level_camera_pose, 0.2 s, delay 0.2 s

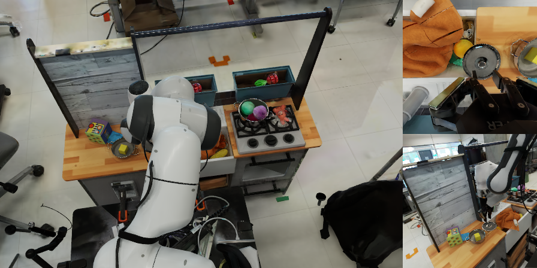R -217 1210 766, -1 100 7, -99 0 -15, 39. Camera 1271, 0 84 54, 100 0 0
R446802441499600507401500485039

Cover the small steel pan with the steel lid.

R445805441499600506401500486039
